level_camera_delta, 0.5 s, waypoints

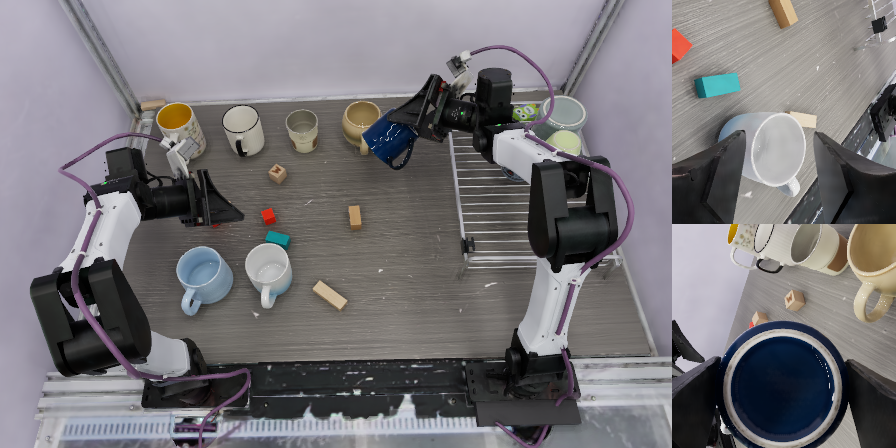R 103 743 666, -83 23 51, 45 82 36, 84. L -236 766 467, 78 47 41, 62 -69 -37, 50. Camera 942, -4 87 50, 100 5 0

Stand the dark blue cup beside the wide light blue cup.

R439452444491492528459 L538467514500484465501
